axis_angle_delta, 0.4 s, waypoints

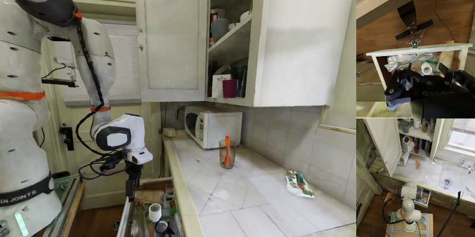R 310 -7 -34, -5 -3 -100, 38 92 -4, 87. Camera 260 -535 384, 44 88 -18, 90 -44 -1

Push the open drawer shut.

position: -6.2 7.5 -0.5; rotation: 0.05 0.90 0.42 9.1
